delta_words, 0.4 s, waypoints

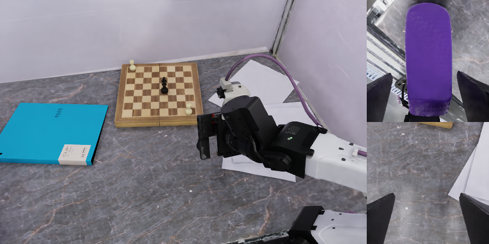R 88 564 402, -33 60 73, 94 13 32, 90. L -494 558 156, -21 97 11, 45 0 89, 87. Camera 717, 1 77 63, 100 -1 0

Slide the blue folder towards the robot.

R right 0 L right 3 up 64 away 15 tipaway 1 cw 2 tipleft 1 open 1
